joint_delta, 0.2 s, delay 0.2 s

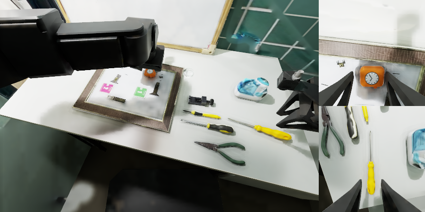R joints -80 83 97 -132 -76 15 65, 356 -273 81, 8 22 -97, 91 -41 -2, 33. L joints 72 -21 -90 102 79 72 -67, 573 59 28, 27 -4 -96, -17 -99 0, 52. Torso joints 140. Base. Camera 216 25 393, 49 0 -87, -1 -100 0

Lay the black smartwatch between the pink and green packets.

R496505496494500500500501 L494502500500500500500501 B500500500
